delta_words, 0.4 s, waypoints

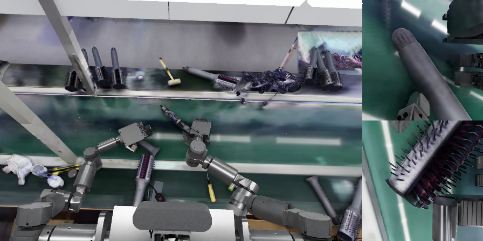R 113 1185 551, -7 98 -17, -69 -17 -70, 122, tips -61 -29 152, -101 -166 146, -77 -188 143, -6 -90 63. L -209 1217 553, -10 99 10, 57 -3 82, 59, tips -57 77 132, -67 142 127, -46 170 130, -11 105 33. Camera 1227, 2 87 48, 100 -2 0

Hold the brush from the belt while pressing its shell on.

R right 2 down 2 tipaway 0 close 72t501485497i513519500m526543497r500500501 L down 2 near 1 tipaway 0 close 32t500511491i505489496m515465490r500500499
